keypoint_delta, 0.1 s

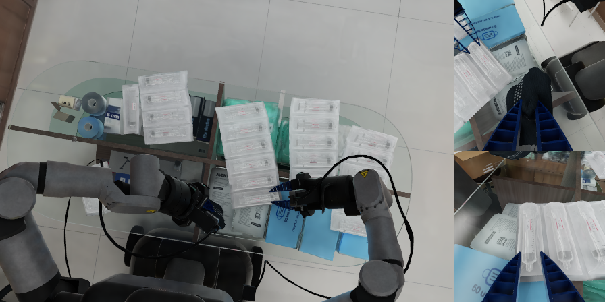R 151 1240 -87, -81 58 -10, -13 -1 99, 26. L -44 1162 -126, 47 82 -31, -55 0 -84, 17. Camera 1259, 1 100 4, 100 -1 0

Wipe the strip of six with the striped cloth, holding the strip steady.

R500500500497500526503500474 L507503491522498522506498515
